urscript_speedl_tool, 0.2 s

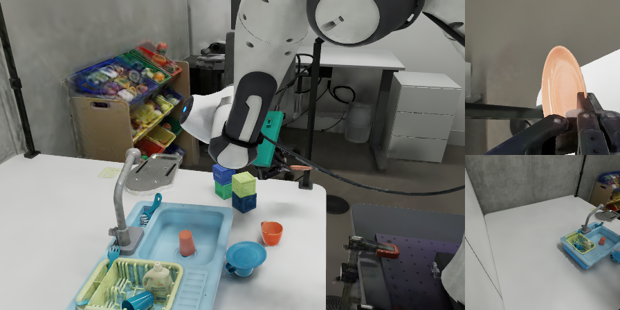R 147 468 880, 73 59 34, -29 72 -64, 3. Camera 652, 0 44 90, 100 0 0

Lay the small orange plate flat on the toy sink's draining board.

speedl(in_tool([0.043, 0.016, -0.024, 0.75, -0.27, -0.29]), a=5)
rq_move(255)
